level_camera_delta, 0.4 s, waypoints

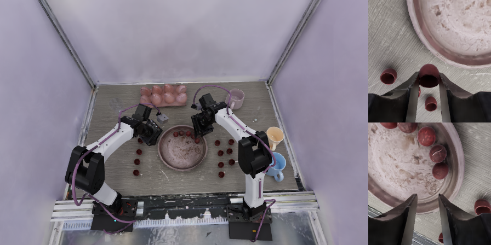R 78 910 459, -37 92 12, 87 30 39, 34. L -155 908 425, 38 89 24, 67 -8 -73, 30. Camera 1002, 0 86 50, 100 0 0

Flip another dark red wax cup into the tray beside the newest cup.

R494446474486502543499 L543446485528514460493
